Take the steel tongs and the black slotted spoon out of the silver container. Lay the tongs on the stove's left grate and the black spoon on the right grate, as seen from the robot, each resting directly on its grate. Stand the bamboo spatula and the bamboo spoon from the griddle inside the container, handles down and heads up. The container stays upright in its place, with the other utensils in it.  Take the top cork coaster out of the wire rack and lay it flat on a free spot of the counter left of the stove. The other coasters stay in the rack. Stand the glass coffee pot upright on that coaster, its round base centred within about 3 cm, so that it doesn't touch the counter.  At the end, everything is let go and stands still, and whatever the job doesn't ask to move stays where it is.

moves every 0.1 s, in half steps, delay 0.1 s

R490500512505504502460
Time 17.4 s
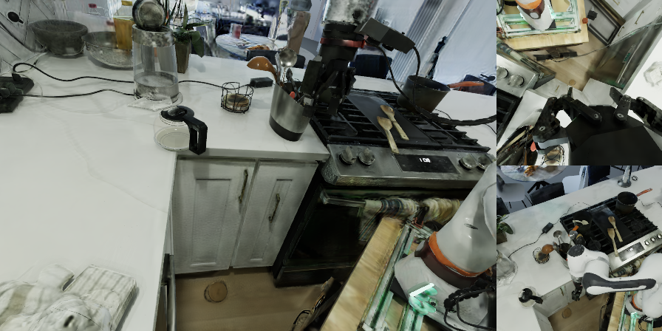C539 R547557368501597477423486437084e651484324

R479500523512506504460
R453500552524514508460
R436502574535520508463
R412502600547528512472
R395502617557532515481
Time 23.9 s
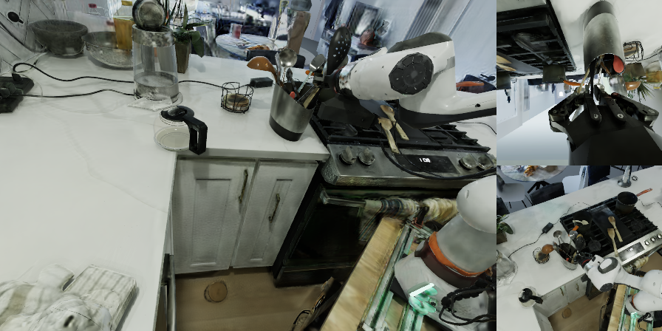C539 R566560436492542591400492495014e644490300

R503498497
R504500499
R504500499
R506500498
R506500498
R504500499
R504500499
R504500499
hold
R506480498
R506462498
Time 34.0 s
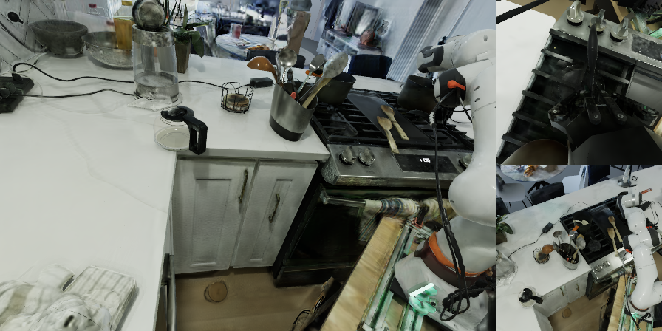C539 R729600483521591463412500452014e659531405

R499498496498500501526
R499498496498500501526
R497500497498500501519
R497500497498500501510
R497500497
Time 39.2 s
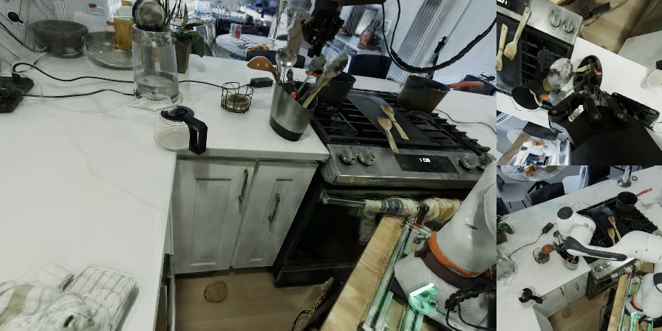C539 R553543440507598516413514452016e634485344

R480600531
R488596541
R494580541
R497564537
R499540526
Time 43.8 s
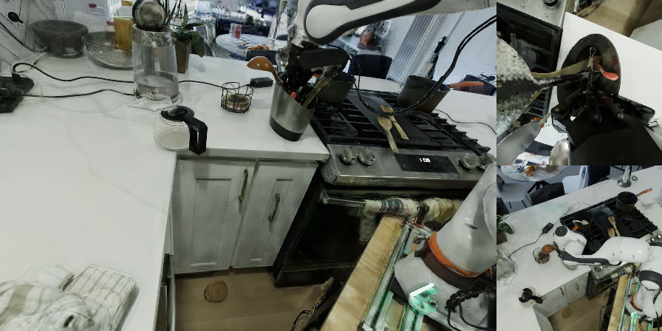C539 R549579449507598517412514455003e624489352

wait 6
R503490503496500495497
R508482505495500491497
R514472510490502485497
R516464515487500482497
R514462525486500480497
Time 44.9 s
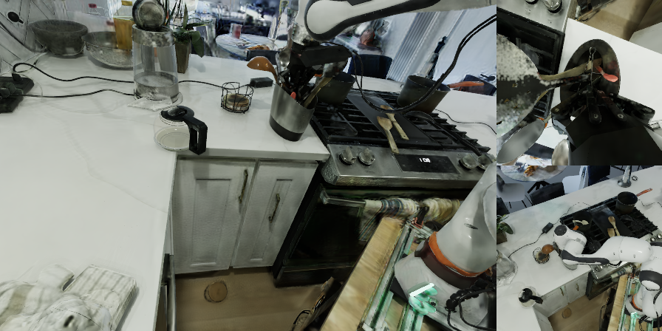C539 R551577448510599514411515456003e624489352

R511464530483498479497
R508472531484498480497
R503478531487498483497
R498490524489498487497
R494496519493496492497
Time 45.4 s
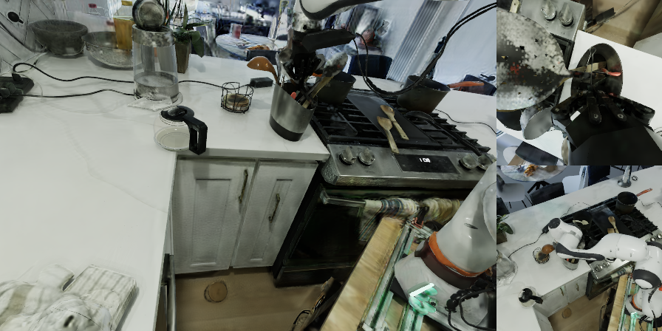C539 R554571450520598507413521456003e620491356

R493498515494496496497
R494500513494496496497
R495500510495496498497
R495500510495496498497
R495500510
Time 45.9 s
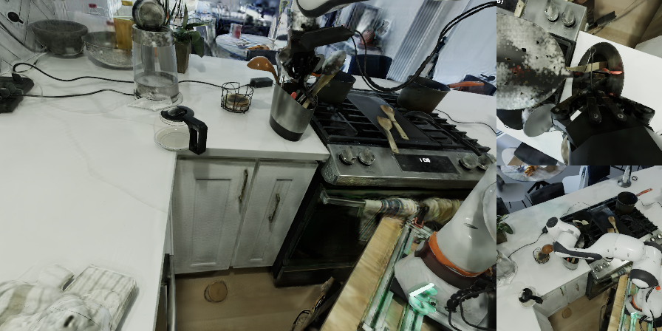C539 R554570451522597505413522455003e618492357

R495500508
R496500506
hold
hold
hold
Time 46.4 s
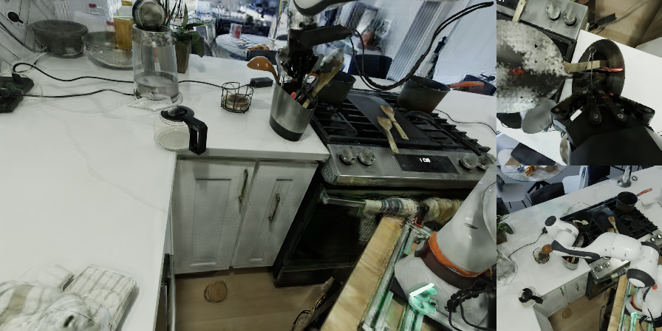C539 R553570453523597504414522454003e616494359

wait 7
R508496482503502492497
R516496468505502485497
R523492448510500475497
R531490435516500468497
R542490407513500473497
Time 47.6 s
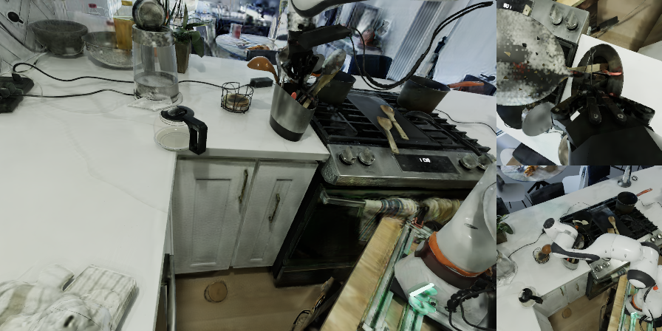C539 R555570449529596505416528454003e617493358

R549490387513502482497
R561490361509502490497
R572488340509502495497
R580488326507500497497
R584490321510500498497
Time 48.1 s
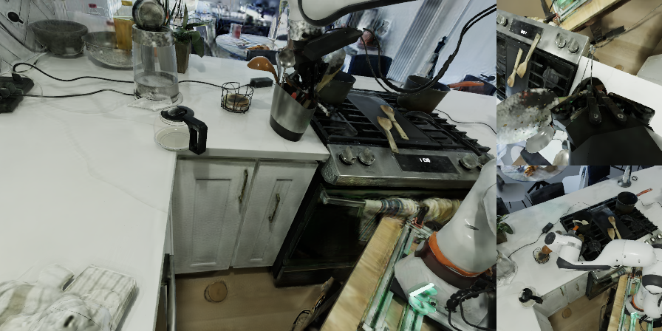C539 R560569428538592506419536455003e626488347

R584494321510500498497
R584498322510500498497
R588518338505506507497
R593540349497512516497
R608564418487520528497
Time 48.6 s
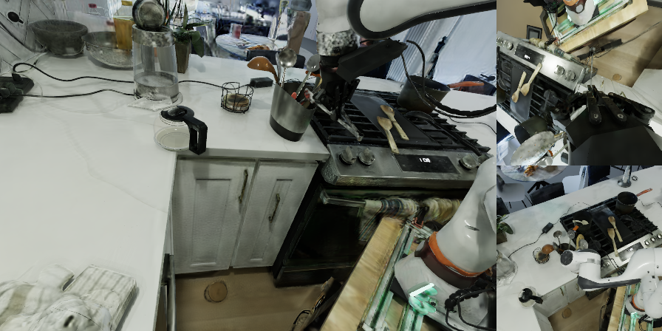C539 R572568395538592506419537455003e648484332

R620580484481526539497
R626568561483524539497
R625552609485518534497
R615530634490512525497
R603518647494508519497
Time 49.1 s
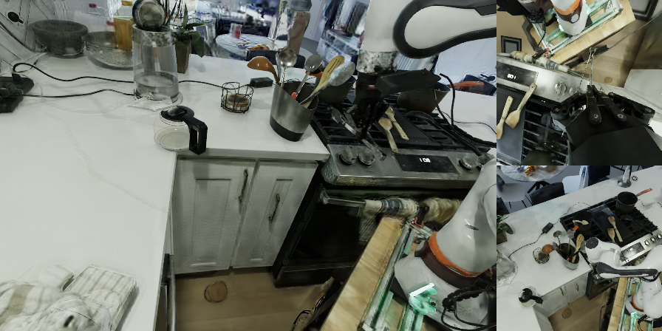C539 R595579398521597489408516464003e665486325

R598510656498504511497
R595504667500502506497
R595500676499502503497
R597500681498502501497
R596502684498502501497
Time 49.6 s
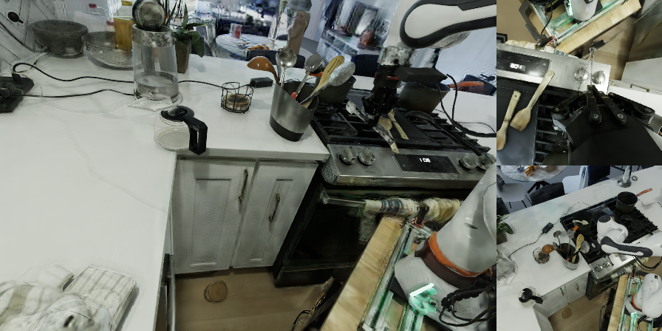C539 R614580424508598484405503468003e662485331

R591504684496504501497
R578518672
R567532661497502499497
R543562629
R523584605500498494497
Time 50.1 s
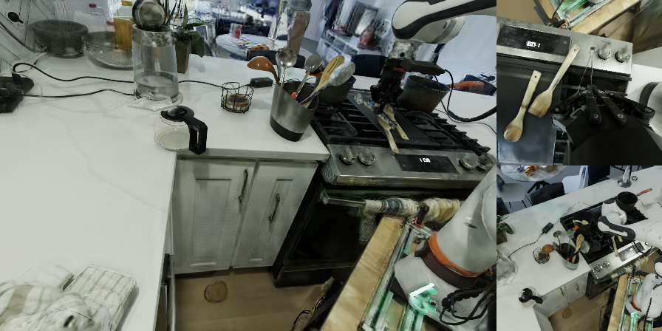C539 R630582451502598482404497471003e646485348

R511588573501498491497
R505580552501498491497
R503562535502498493497
R504546526
R504524522
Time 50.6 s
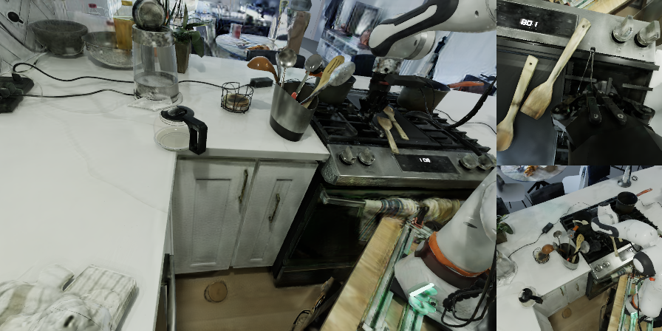C539 R632597461505598480404499471003e634490361

R505512518
R503506514
R503504514
R502504512
R501504513
R501504513
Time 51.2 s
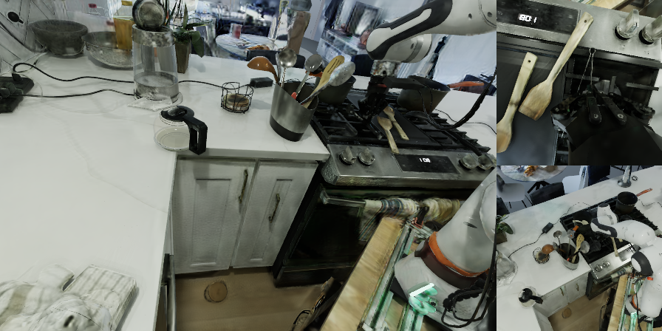C539 R632599462505598480404500471003e632490363

R501502508
R500502506
hold
hold
hold
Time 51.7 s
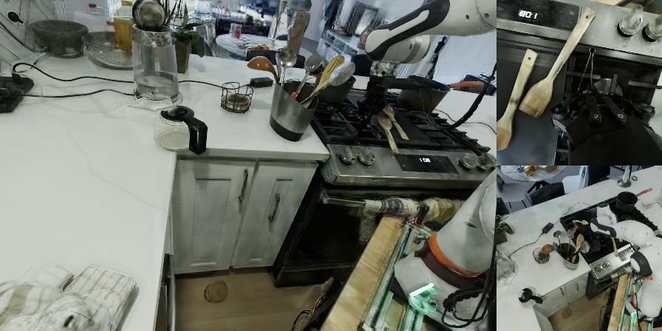C539 R632599463506598481404500471003e632491364

hold
hold
R499498498501500502514
R499498498501500502513
R499498498500500500512
hold
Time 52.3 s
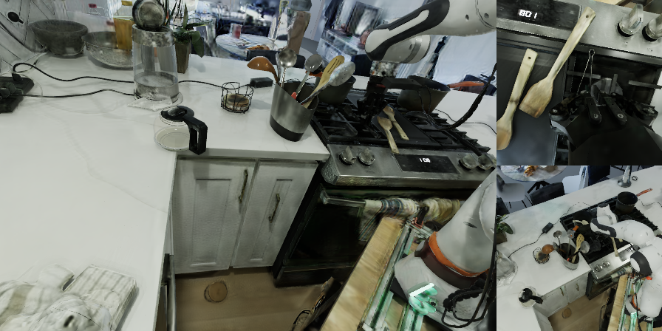C539 R632599463506598482404500471014e632491364

hold
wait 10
R501480497
R501462497
R511428496500504500520
R522402496500510500520
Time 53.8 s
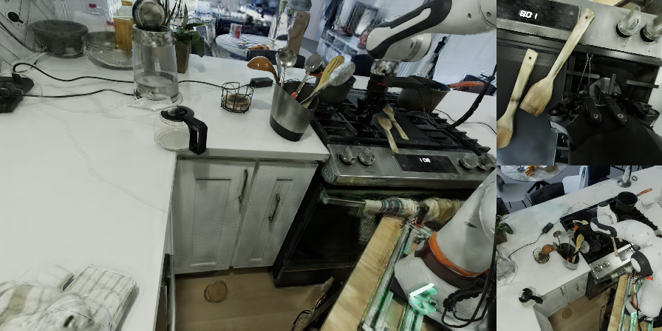C539 R632597463505598482405500470017e633490363

R559418497499532498518
R594446494497552499510
R615460493497568497500
R621460491495574498500
R601460496495572498500
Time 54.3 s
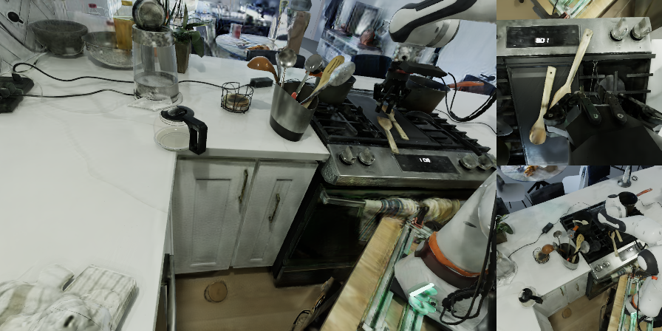C539 R645584463501598481400500495036e639488359

R582462501496568500500
R548502509498546501500
R525540516498528501500
R506556517497514499500
R501562521497508497500
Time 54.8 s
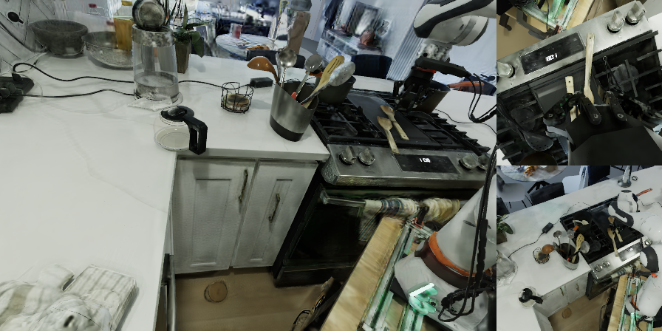C539 R659581462493598481403499525036e642488360

R501548519499506496500
R503532518
R504518516
R503510514
R503508514
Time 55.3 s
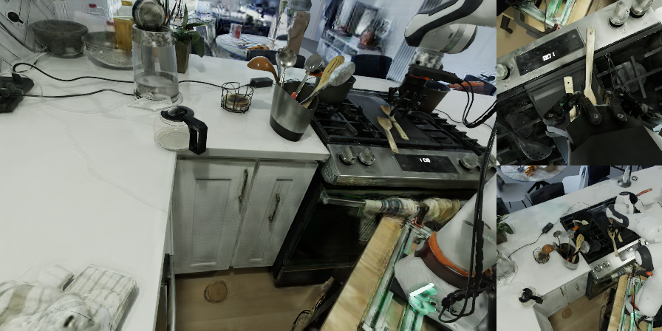C539 R659587463495598479404501527036e639490363

R502508512
R504508509
R503508507
R500506506
R500502504
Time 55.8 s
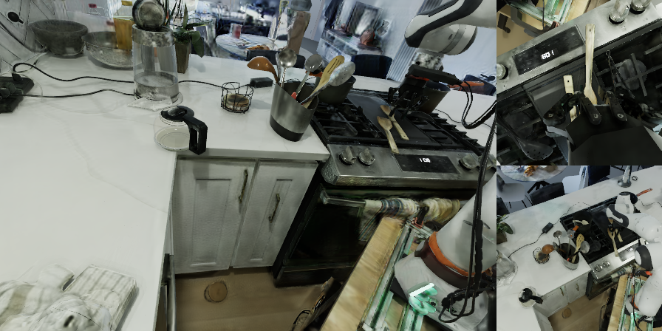C539 R659588464494598480404500528036e639490364

hold
R501496502
R501496502
hold
hold
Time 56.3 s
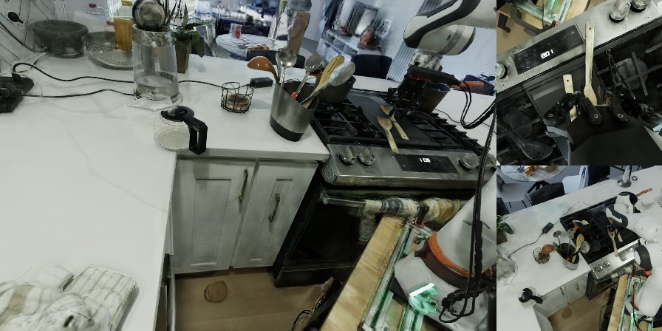C539 R659588465494598480404500528036e639490364

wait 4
R496516491
R492534486
R490550480
R490562480
R492562484
R493558488
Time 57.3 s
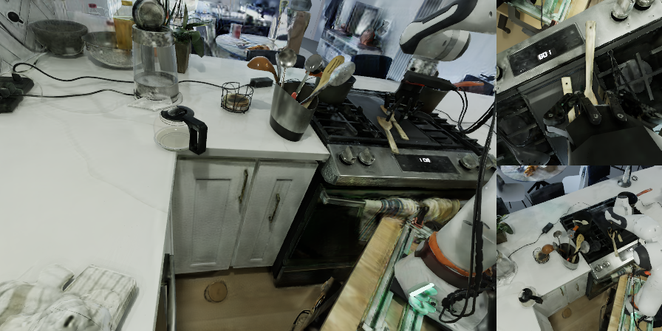C539 R658594463495598479404501528036e638491365

R495548491
R498542494
R499528496
R500518496
R500510496
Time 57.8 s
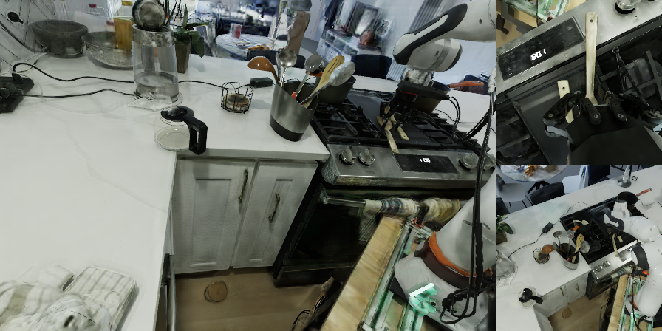C539 R657601462495598479404502529036e637492367

R500506496
R499506496
R499506496
R499504496
R498502494
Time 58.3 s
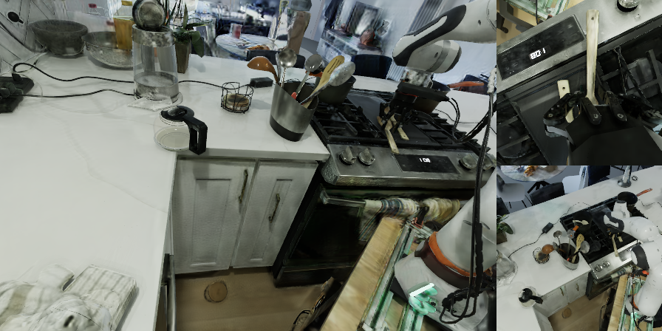C539 R658602462495598479404501529036e637492367

R497498497501498502464
R497496497501500502464
R497496497501500502466
R497496499501500502475
R497498499501500502478
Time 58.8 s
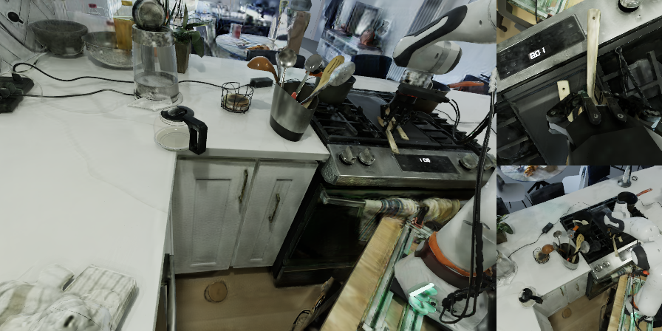C539 R657603461494598480404500528022e637491366

R500498500500500500478
R500500500500500500478
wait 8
R501480497
R502458495
R496412489
R493372481
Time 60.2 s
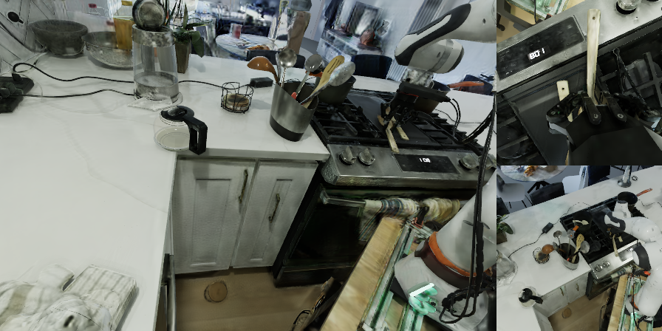C539 R657601462493598481404499528022e638490364

R462344478506502493490
R434332478515504490490
R402332477521504488490
R383338474525504488490
R379344473525504488490
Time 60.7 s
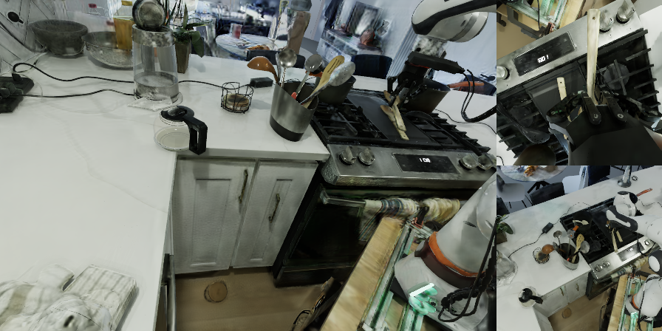C539 R647574461497599490404499527022e647485350

R382352472525506488490
R388358474525506486490
R392360479526508484490
R392360485526508484490
R391360490525508482490
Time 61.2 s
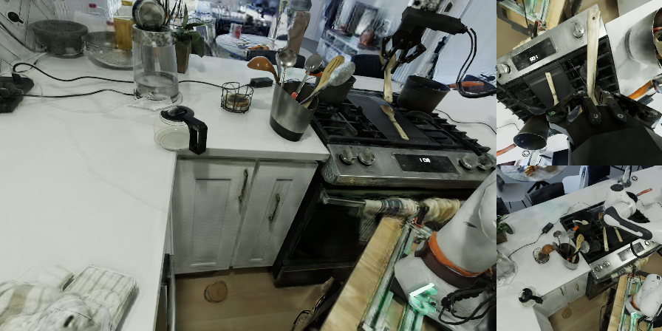C539 R622545458501599511404498527022e655484336

R388362493529508480490
R385364496531508480490
R379370497536510478490
R375376496541510478490
R373394499552512474490
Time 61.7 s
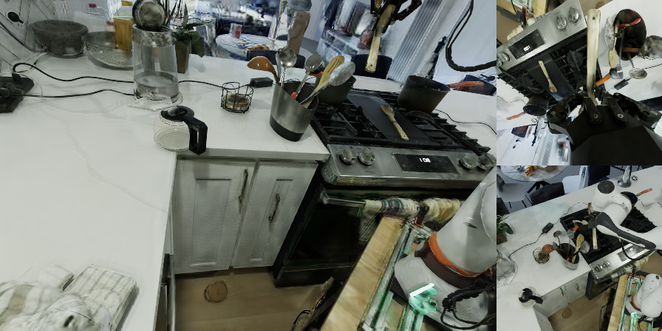C539 R598517455509594534404500527022e653484332

R371412500561512470490
R383456502570512469490
R393490504574510470490
R412528506577508471490
R427550506577508471490
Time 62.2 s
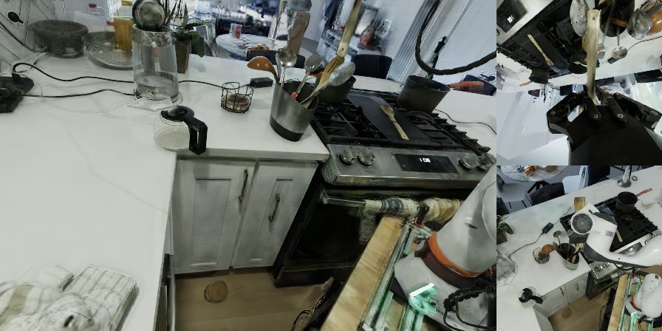C539 R575502452527567569406504533022e647483330

R441562507570506476490
R446564510564504478490
R456574525542502486490
R464582539525502493490
R478568545512504498490
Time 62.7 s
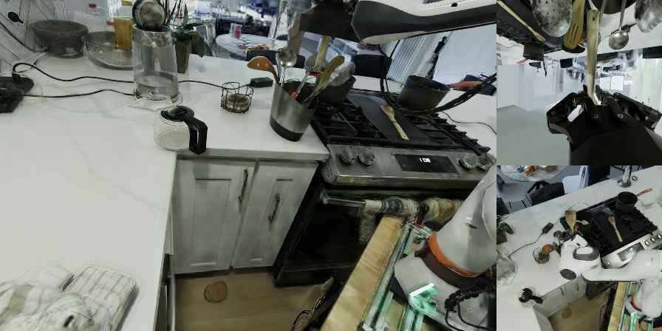C539 R562514451535531588407504536022e642483330

R485550544506502500490
R489528534
R492510524
R494502519
R496498517
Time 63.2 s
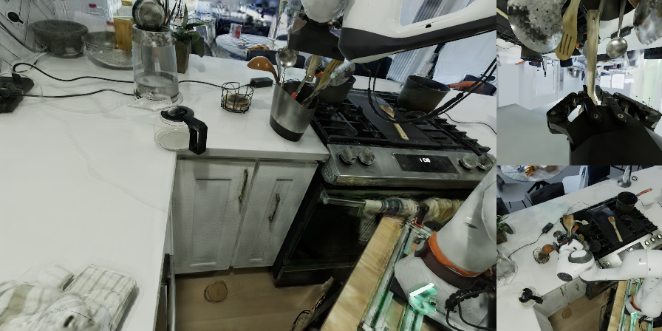C539 R560522455536529589407504537022e638484333

R496498517
R496498517
R497500514
R496502512
R495502508
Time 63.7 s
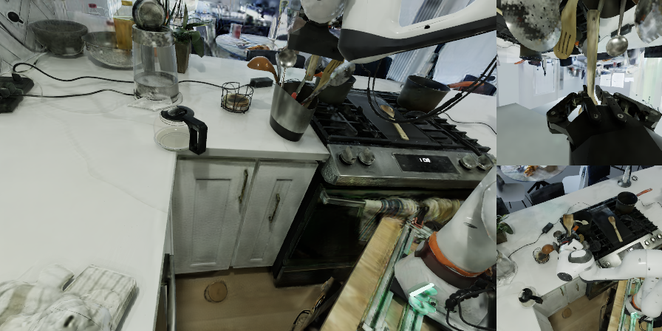C539 R560522456536528589407504537022e638484334

R496500506
R497498503
hold
hold
hold
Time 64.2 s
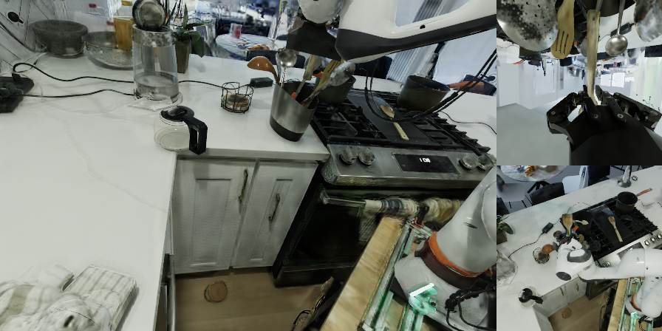C539 R560522458536528589407503537022e637484335

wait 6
R500520496
R502538493499500496490
R501568491
R502588489
R502600489
R502602489
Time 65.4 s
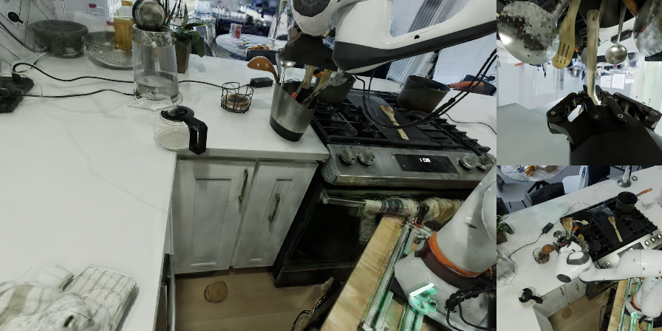C539 R560531457537528588407505537022e635484336

R502600489
R501598487
R501586487
R502576489
R502562489
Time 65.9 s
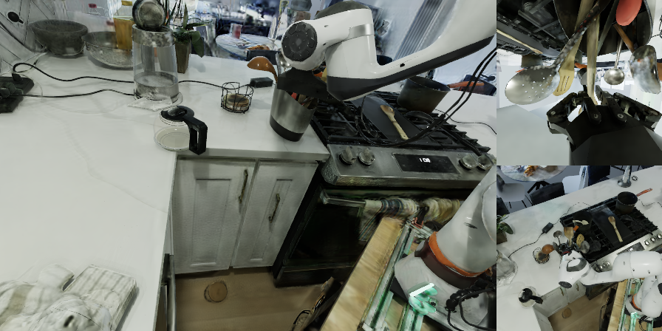C539 R560549456537528588407506537022e631485339

R503554490
R501546491
R501540491
R502528493
R502516493
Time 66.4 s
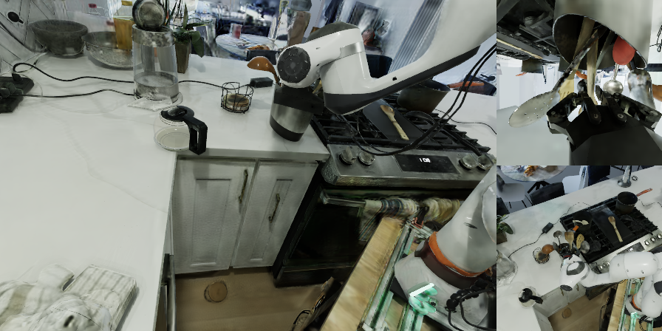C539 R560559455537528588407506537022e629486341

R502506493
R502502493
R502502493
R502502495
R505500496
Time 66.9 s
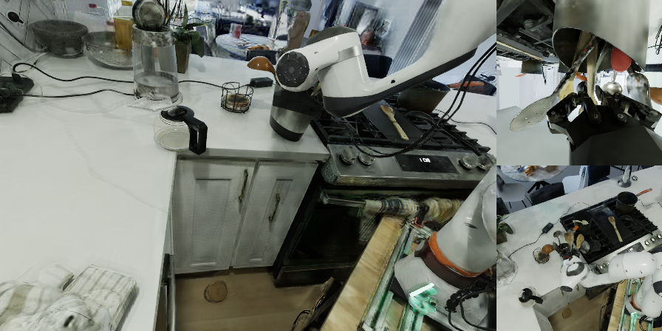C539 R559560455537528589407505537022e628486342

R506498498
R506496498
R504496499
R504496499
R504496499
hold
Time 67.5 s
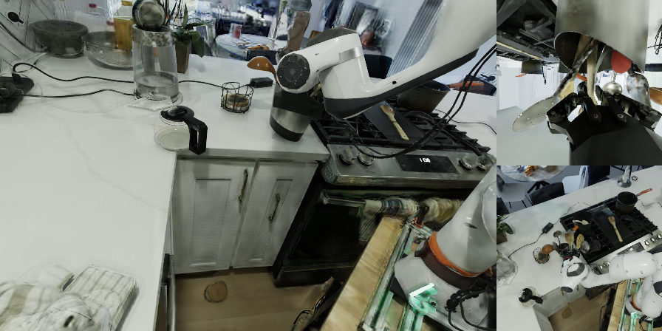C539 R560560454537528589407505537022e628486341

hold
hold
hold
hold
R499502503500500500514
R499502503500500500514
